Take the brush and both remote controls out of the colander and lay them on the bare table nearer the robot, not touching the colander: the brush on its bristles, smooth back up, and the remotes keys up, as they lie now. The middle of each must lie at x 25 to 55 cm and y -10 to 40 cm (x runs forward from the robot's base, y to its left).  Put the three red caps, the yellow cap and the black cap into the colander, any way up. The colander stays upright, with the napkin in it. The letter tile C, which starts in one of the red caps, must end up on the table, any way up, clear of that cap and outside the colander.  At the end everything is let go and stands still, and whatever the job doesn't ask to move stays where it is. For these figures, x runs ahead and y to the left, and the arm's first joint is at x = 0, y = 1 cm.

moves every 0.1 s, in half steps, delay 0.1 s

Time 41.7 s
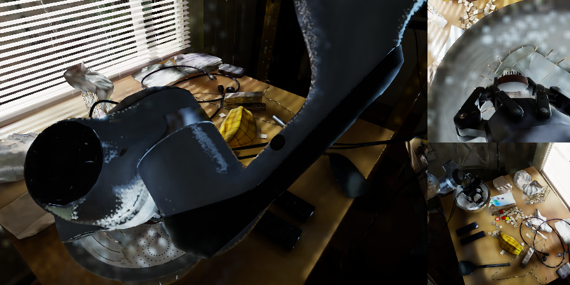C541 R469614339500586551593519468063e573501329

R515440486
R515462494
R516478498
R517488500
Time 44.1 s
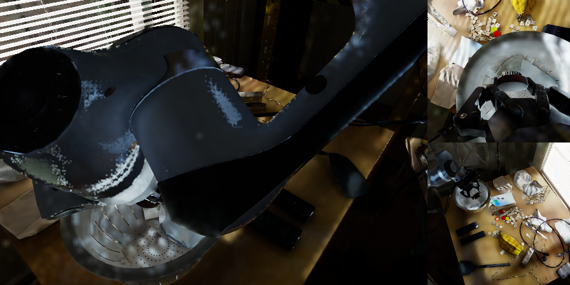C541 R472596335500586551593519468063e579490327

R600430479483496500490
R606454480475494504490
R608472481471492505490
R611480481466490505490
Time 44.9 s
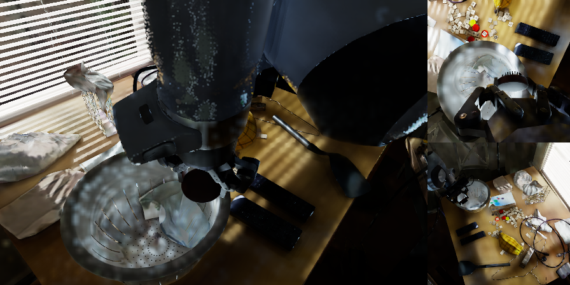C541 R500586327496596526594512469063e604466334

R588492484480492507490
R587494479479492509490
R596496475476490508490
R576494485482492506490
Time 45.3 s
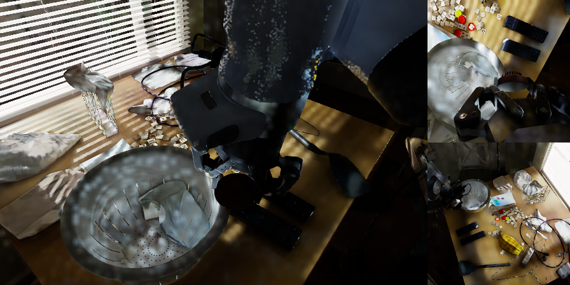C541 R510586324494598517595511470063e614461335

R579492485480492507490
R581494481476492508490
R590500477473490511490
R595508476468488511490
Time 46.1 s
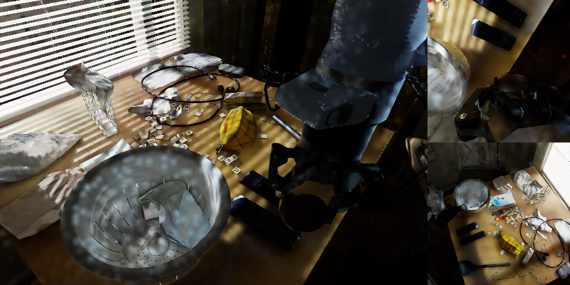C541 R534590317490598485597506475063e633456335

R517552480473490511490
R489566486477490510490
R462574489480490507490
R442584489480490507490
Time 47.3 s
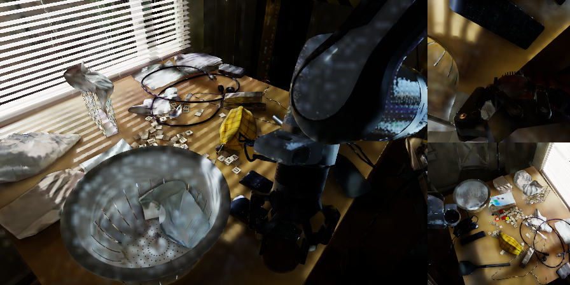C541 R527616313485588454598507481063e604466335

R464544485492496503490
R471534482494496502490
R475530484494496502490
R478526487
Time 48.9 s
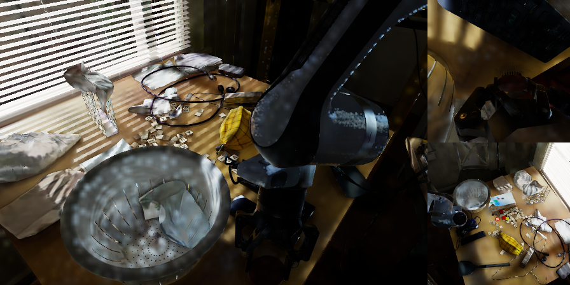C541 R523627312485585450598507483066e592474336

R496504501500500500509
hold
hold
hold
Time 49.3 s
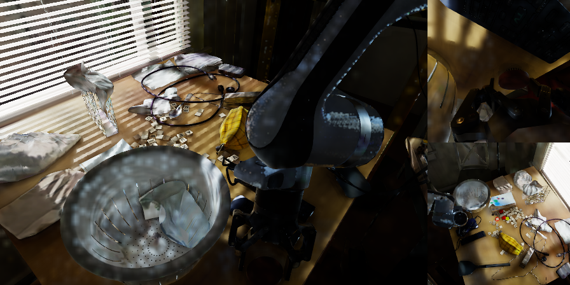C541 R521628311485585450598507483077e591475336

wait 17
R505476506
R507452512
R517430532500502500468
R527416549499502498468
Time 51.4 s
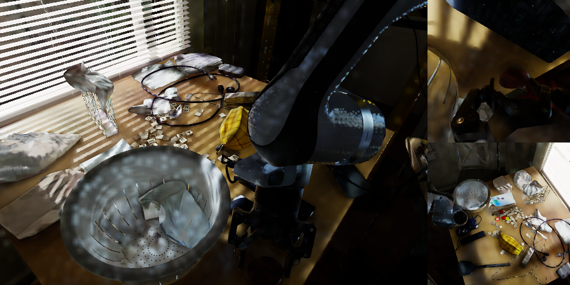C541 R521626313485586451598508484076e593474337

R530432570496502498471
R528454584495504496480
R525476589495504496490
R505492589498502494500
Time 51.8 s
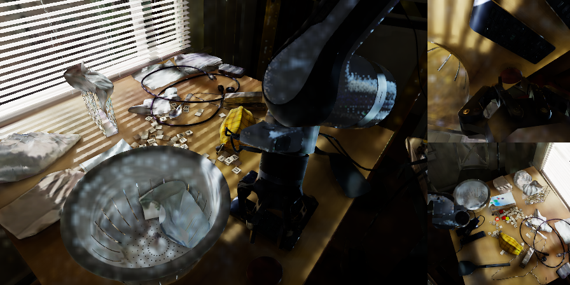C541 R524617325484587453598510484045e601468339

R486498584504500492500
R466498581510500493500
R464498555507500492500
R453502553507500492500
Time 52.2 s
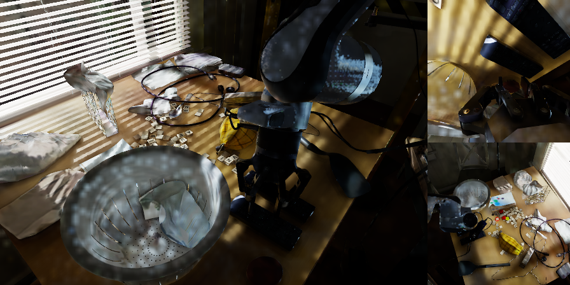C541 R523616337486589457599509485046e602467342

R448508560508500491500
R439512572513500490500
R451516557508502491500
R446518558508502491500
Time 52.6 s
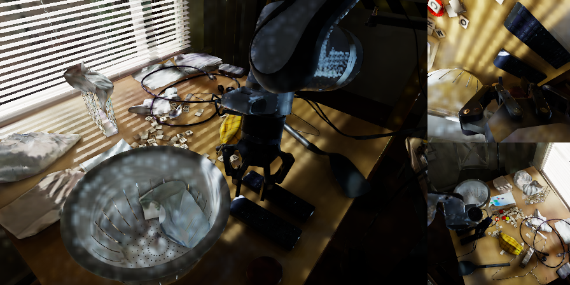C541 R517614346487592464599508487046e600468343

R443520561510502490500
R436518571512500489500
R447518555507502490500
R445520557510502490500
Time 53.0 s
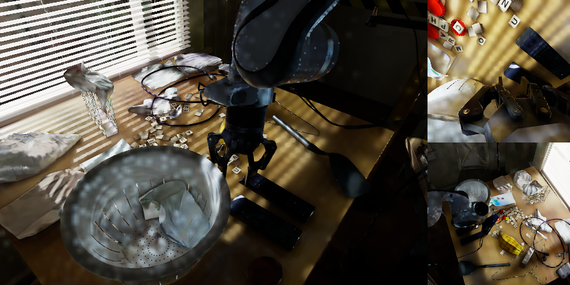C541 R510614356489595470599507488046e597471344

R443520563512500489500
R436520571513500488500
R447520555510502490500
R445522559510502490500
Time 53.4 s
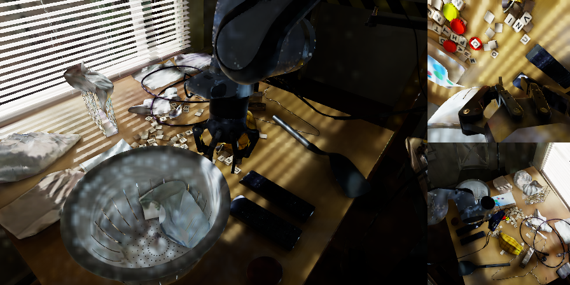C541 R503614365492597476599506489046e592475345

R441524565514500489500
R436522574516500488500
R446522558513500488500
R442524559512502489500
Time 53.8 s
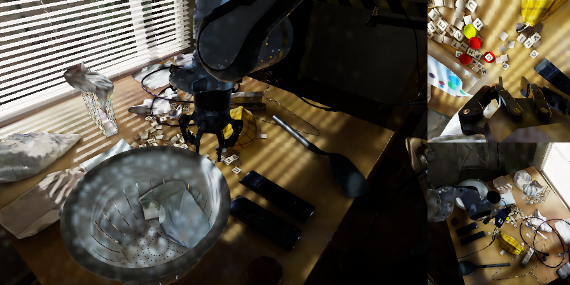C541 R496614374494598483599505491046e587479346

R440526560512502489500
R437526563513502490500
R447526553510502490500
R454528545506502491500
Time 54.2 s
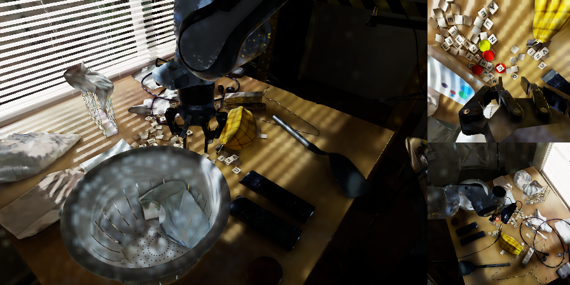C541 R487614383496599490600503492046e582486347

R459530539504502492500
R462528536501502492500
R467526533500504493500
R472526529498504494500
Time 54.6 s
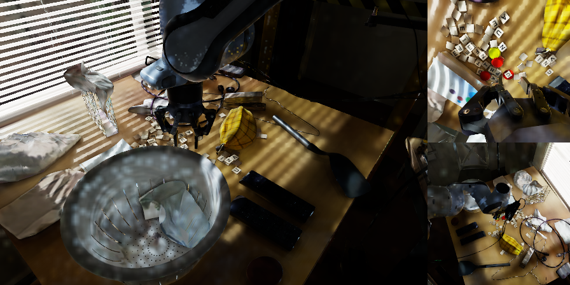C541 R483615386497600492600503492046e579490347

R479524526498504494500
R483524520498504494500
R482524516498504494500
R481524514498504494500
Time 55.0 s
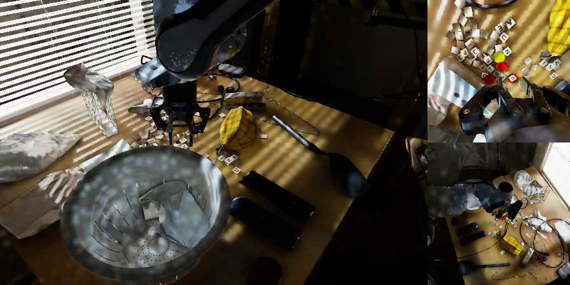C541 R480616389497600492600502492046e577494349

R481524514498504494500
R485524514498502494500
R491522512498502494500
R494522509498504494500
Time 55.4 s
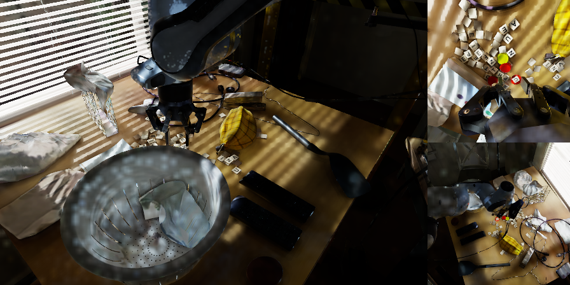C541 R478616390497600493600502492046e576496349

R498520507496504495500
R500520507496504495500
R500518507496504495500
R499516506496502495500
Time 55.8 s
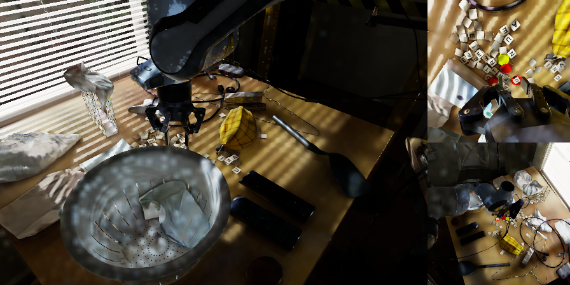C541 R477617390498600492600502492046e575497350

R497512502
R496508501
R496502498
hold
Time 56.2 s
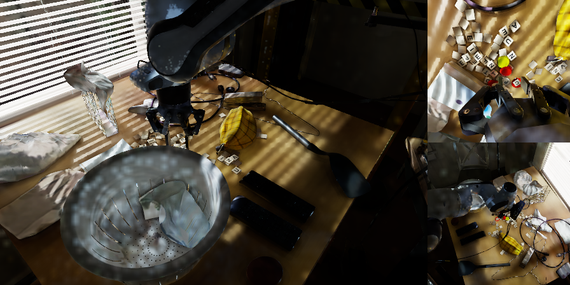C541 R477619391499600491600500491046e574499351

R500496497
R503496498
R504496499
R504498499
R504498499
R504498499
R504498499
R504498499
R502512503
R502526506
R499542508
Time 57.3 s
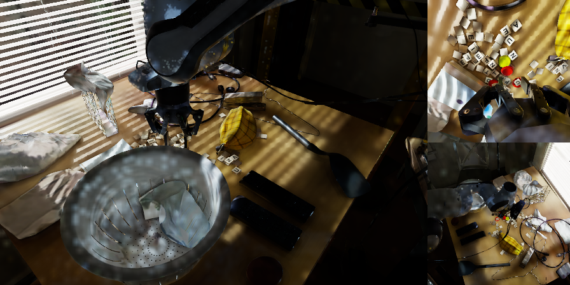C541 R477620391499600491600500491046e574500351

R496554508
R493556508
R486554508
R480542507
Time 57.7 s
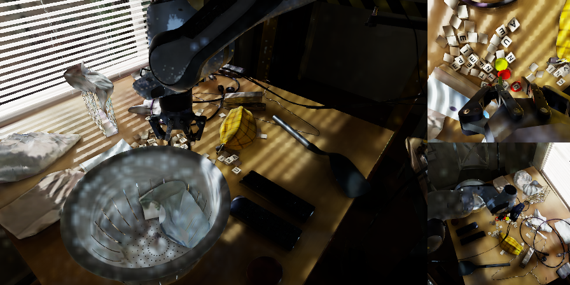C541 R479625391502599490600497490046e573502352

R478534507504500505500
R478522507504500505500
R478516507504500505500
R479512509502500506500
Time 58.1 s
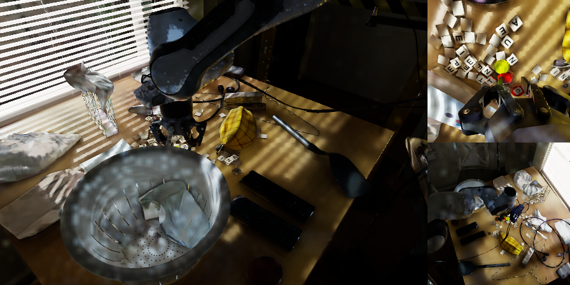C541 R479629391502600490600497491046e572504352

R480510507502500506500
R480510507502500506500
R482510506
R486510505502500503460
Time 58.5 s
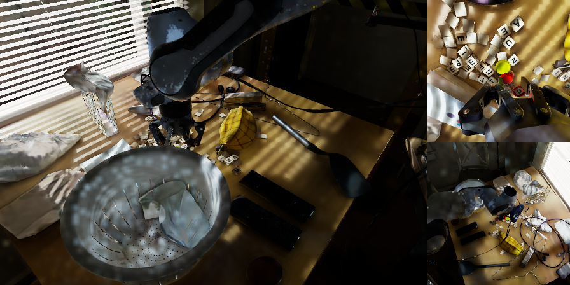C541 R478629391501600491600498491046e572505352

R490510503501500502460
R494506502501500502460
R496502501501500502466
R498502501500500500470
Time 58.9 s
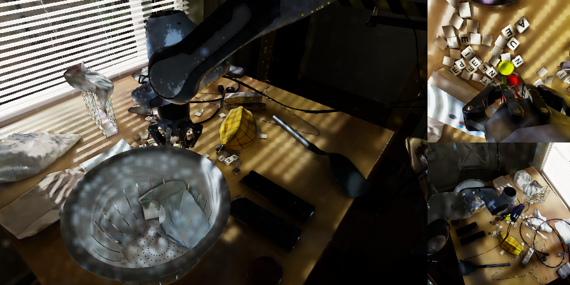C541 R476630392500600492600500491027e571506352

R504506499500500500475
R507508500499500498484
R509508498499500498493
R508508497
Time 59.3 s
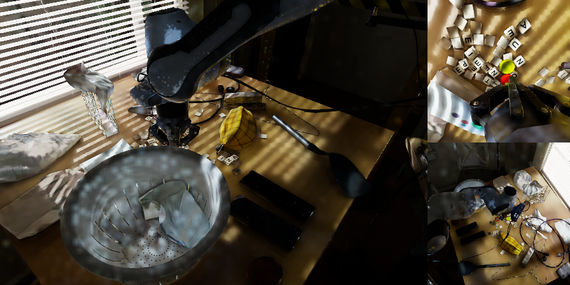C541 R475629392499600492600500491000e571506353

R508508497
R508506497
R508506497
R508506497
R508506497
R508506497
R508506497
R508506497
R508490497
R508474497
R508456497
R508438497
R508438497
R509440496
R510448497
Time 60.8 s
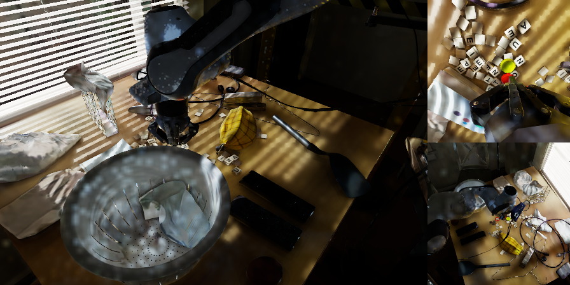C541 R475627392498600492600501491000e571506353

R513456498
R514460499
R514462499
R513464498
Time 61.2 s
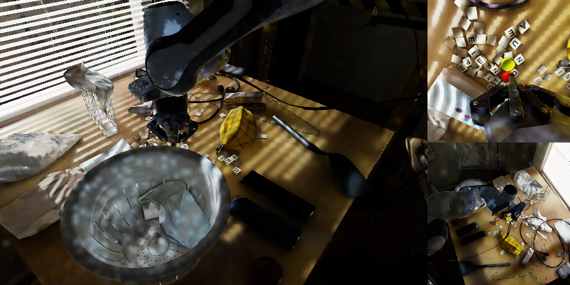C541 R475625392499600491600500491000e572504353

R512472499
R509484498
R504498499
R502506499
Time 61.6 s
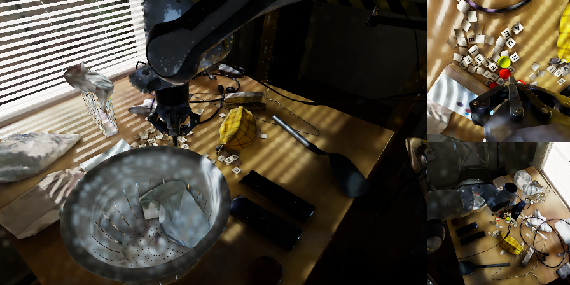C541 R476620392499600491600500491000e573501352

R497510500
R494508499
R492504499
R491504502
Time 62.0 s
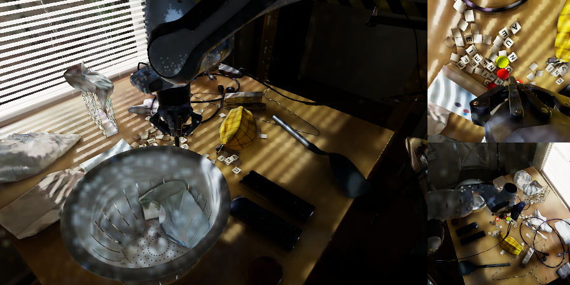C541 R477621392500600491600499491000e574500352

R492504503
R494504505
R492504506
R494504505
R492504503
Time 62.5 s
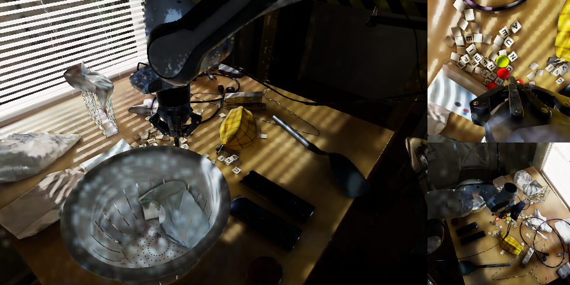C541 R477621391500600491600499491000e574500352

R492504503
R492502503
R494500502
R496500501
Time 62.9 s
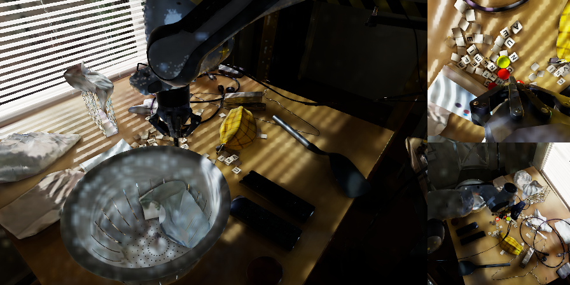C541 R477621392500600492600499491000e573501352

hold
hold
hold
hold
R499502498494504502540
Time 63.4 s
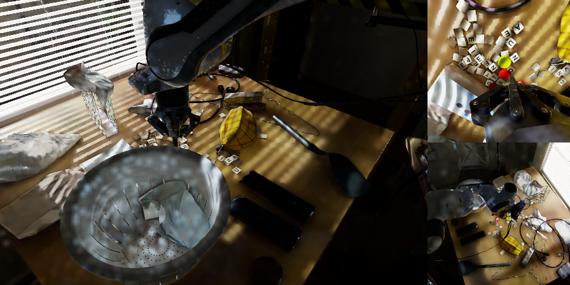C541 R476621392500600492600500491000e573501352

R498504497490508503540
R496506495481514504540
R492508493472518506532
R490510490465520507523
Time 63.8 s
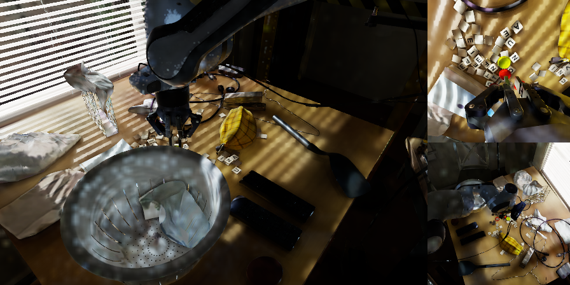C541 R476622392498599489599500487024e573502353

R489510488460520507514
R488508487462520509506
R486506485462518509500
R488502484466514508500
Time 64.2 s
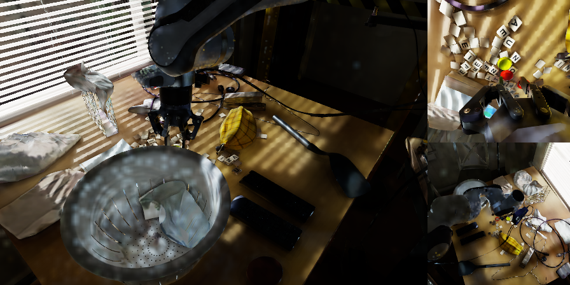C541 R475624392493597476597500476043e573504359

R490500483469510509500
R487502482473506508500
R488506481478502507500
R488508484483500508500
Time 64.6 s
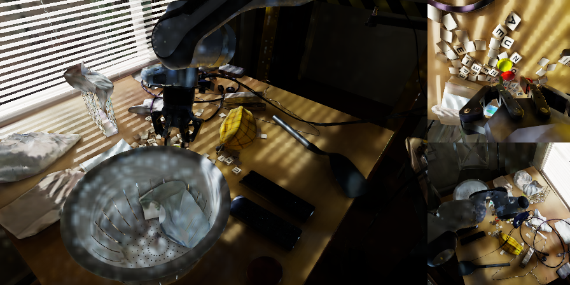C541 R475626392489594466595499468043e574507363

R491510484488498507500
R492510486489496506500
R492508489490496507500
R490508490490496507500
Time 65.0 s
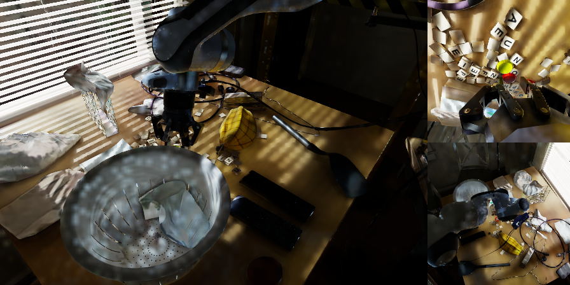C541 R475629391489593464594498467043e573509364

R491508492490496507500
R490502493490496507500
R490498493492496509500
R490494493492496509500
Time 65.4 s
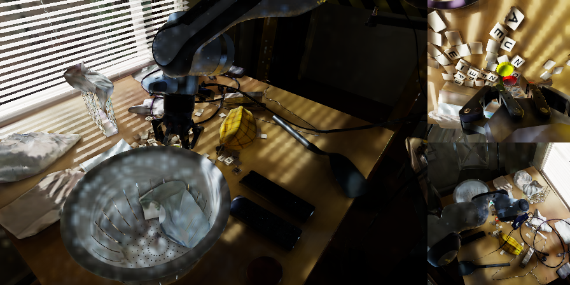C541 R474631391489593464594498467043e573511365

R492492493492496509500
R492492493493496508500
R492492493493496508500
R494494495494496505500
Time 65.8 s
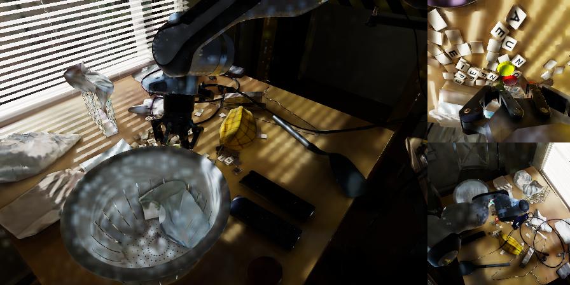C541 R474631390488592462595499467043e573511365

R495494496495498504500
R498496497
hold
R502500496
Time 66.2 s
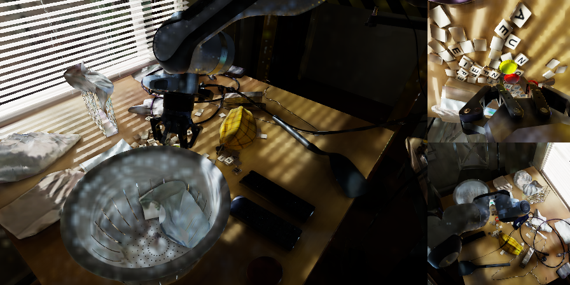C541 R473630390486591461595500468043e573511366

R502500496
hold
hold
hold
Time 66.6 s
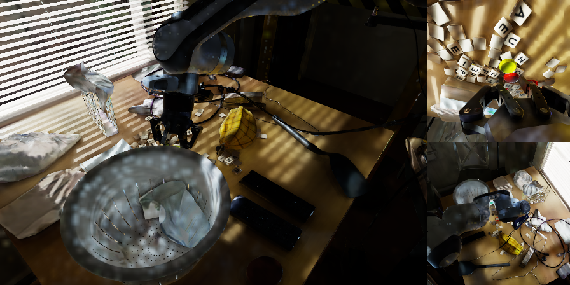C541 R473630390487591460595500468043e573511366

hold
R501504502
R501506502
R501504502
R500504503
R500502503500500500460
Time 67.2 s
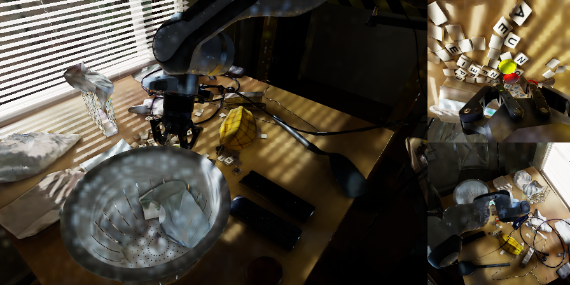C541 R473631389487591460595500468043e573511366

R500500503500500500460
R500500503500500500460
R501500502500500500466
R501500502500500500466
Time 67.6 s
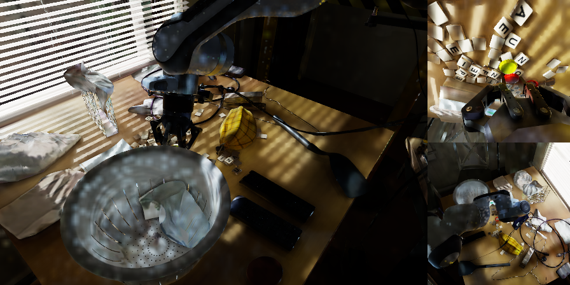C541 R473631390487591460595500468033e573512366

R501500502500500500466
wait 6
R500484500
R500468500
R500450500
R503434500
R507442500
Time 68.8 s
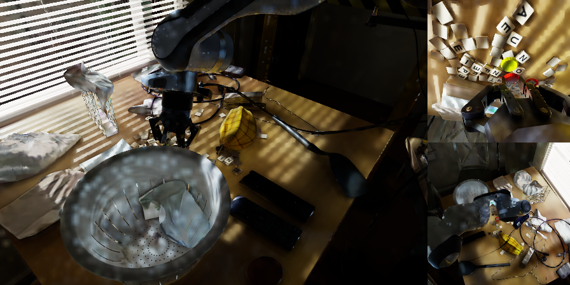C541 R472628390486590459595500469033e574511366

R510456500
R514476499
R518488497
R518494497
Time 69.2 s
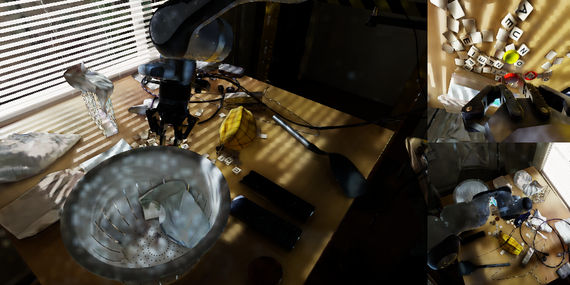C541 R471623390485590459595501469033e574508366

R518494497
R518492497
R513490498
R509490498
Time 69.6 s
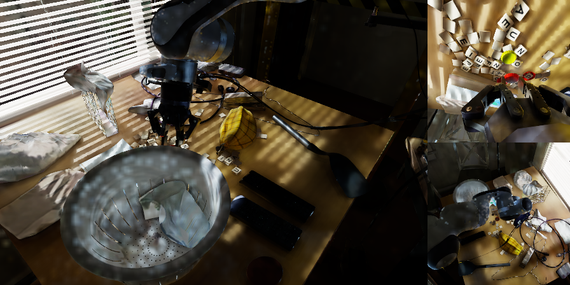C541 R472623390486590459595500469033e575508366

R504494499
hold
R499504498
R494506499
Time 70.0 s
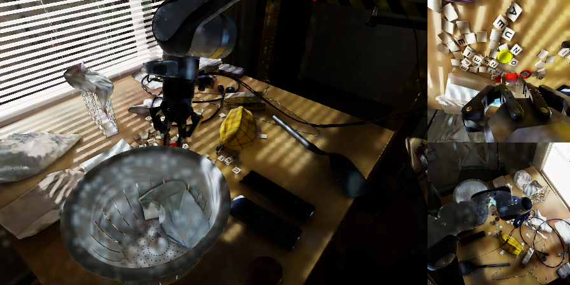C541 R474621390487590459595499469033e575505366

R494506499
R493504500
R492504503
R494504502
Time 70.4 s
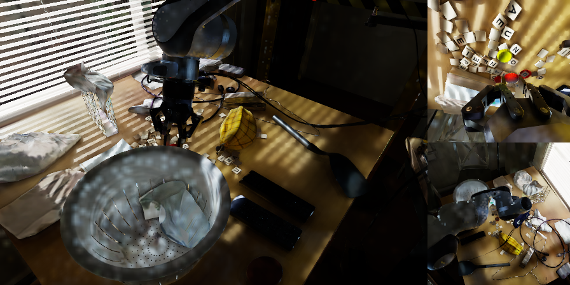C541 R474622389487591459595499469033e575505366

R495504504
R497504502
R497504502
R497504502
R495486494504502499490
R493468488508504497490
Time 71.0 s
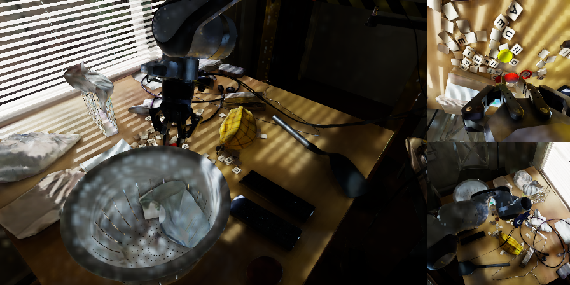C541 R473622390487591460595500468033e575505365

R492430473514506495490
R494394462518510491490
R497364450522512489490
R504348442526514488490
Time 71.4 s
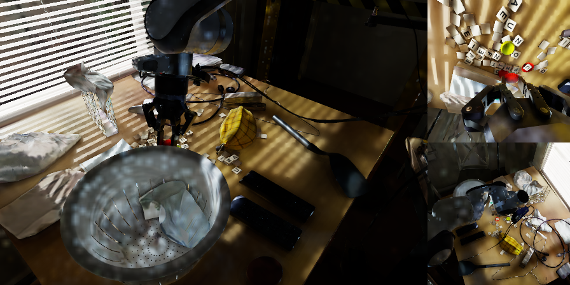C541 R470614387488594467594500465033e576501361

R514348432529516485490
R522356426530518483490
R528372411525518483490
R530386404521516484490
